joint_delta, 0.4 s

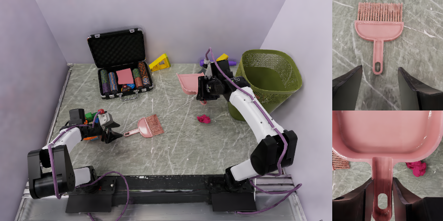R joints 17 84 77 -45 -7 10, 342 -173 213, 55 29 -78, 22 -95 -20, 26. L joints 11 72 27 -20 67 62, 236 202 93, 34 -88 -34, -93 -37 1, 52. Camera -180 9 947, 52 -3 -85, -2 -100 3

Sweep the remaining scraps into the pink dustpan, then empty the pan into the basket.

R574554443577567499474 L500500500500500500501
